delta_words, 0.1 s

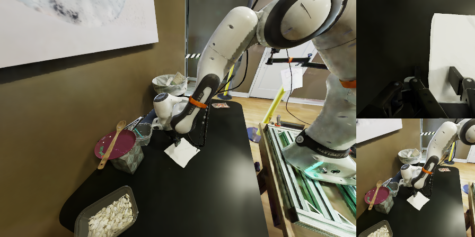R -42 557 480, 12 99 11, 65 1 -76, 44. Camera 570, -2 60 80, 100 3 0

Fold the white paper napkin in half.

R tipaway 0 close 17
